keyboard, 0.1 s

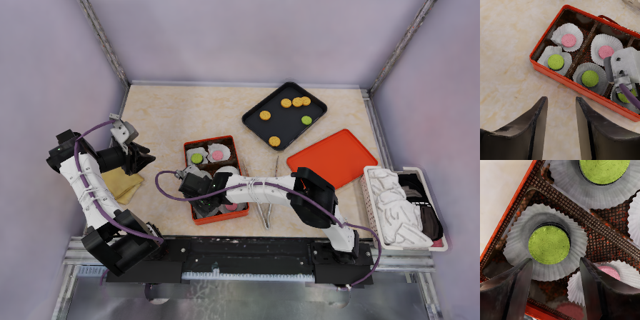R -99 884 304, -30 90 31, 69 -2 72, 50. L -264 680 390, 70 38 60, 65 1 -76, 29. Camera 932, 1 88 48, 100 -1 0

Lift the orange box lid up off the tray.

R> d19 r7 w10 k1 e4 x1
